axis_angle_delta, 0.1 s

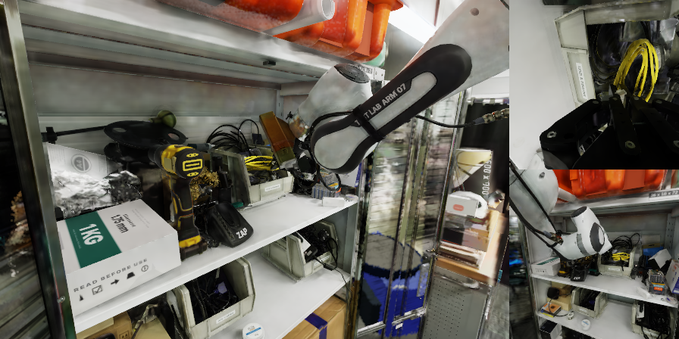R 776 52 460, 75 3 -67, 66 5 75, 7. Camera 167 442 603, 86 -46 -21, -47 -88 1

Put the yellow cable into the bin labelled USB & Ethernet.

position: 1.6 1.2 0.0; rotation: 0.40 -0.88 0.25 2.1; gripper: 2.1
